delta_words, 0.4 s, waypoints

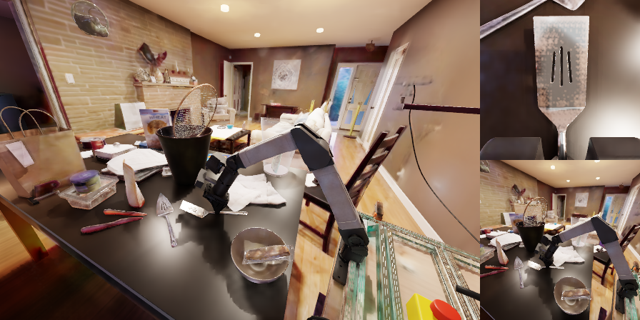R -71 472 539, -48 88 -3, -5 0 100, 9. Camera 486, 2 40 91, 100 -4 0

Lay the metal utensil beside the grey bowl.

R right 6 up 23 near 1 ccw 1 tipright 1 close 9
